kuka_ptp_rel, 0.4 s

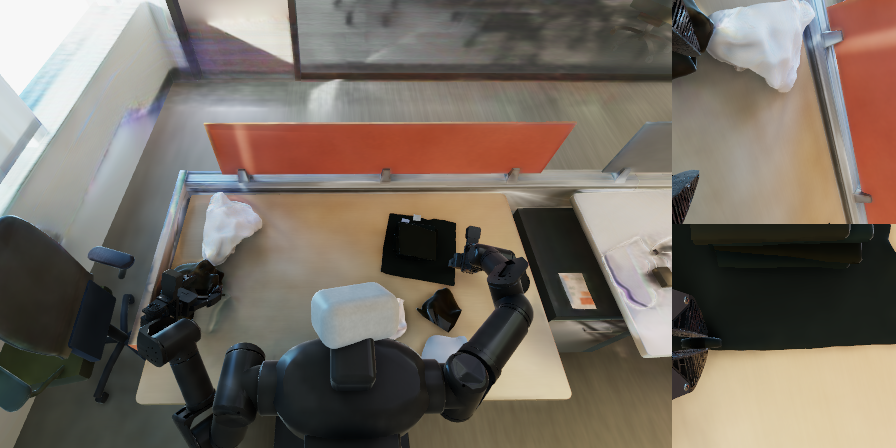R joints 101 -134 -60 -49 -124 28 -7, 551 -475 18, 36 -5 -93, -22 -98 -3, 9. L joints 11 16 45 -132 -17 55 -81, 383 440 258, 76 -32 -57, -40 -92 -1, 92. Camera -134 37 1366, 55 -1 -83, -1 -100 1

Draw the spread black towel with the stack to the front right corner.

R: PTP_REL {A1 0.90, A2 1.56, A3 -0.85, A4 0.90, A5 -2.57, A6 -0.22, A7 -1.23}
R: GRIP(0.0)
